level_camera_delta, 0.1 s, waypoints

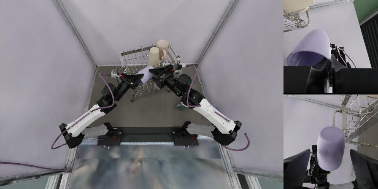R 50 511 418, -59 2 81, 21 97 13, 90. L -19 494 398, 62 -22 75, -7 -97 -23, 6. Camera 965, -3 87 49, 100 3 0

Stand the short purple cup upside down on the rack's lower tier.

R478504518497495503501 L500500499501500500494
